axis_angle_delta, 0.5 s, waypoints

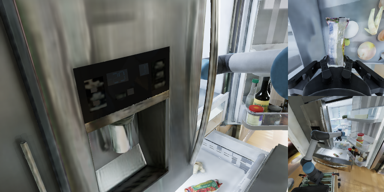R 755 -131 124, -2 15 -99, -8 -99 -15, 55. Camera 276 540 617, 66 -61 -43, -69 -72 -5

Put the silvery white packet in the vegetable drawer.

position: -0.8 0.9 -3.8; rotation: -0.05 0.10 0.99 7.3; gripper: 1.5
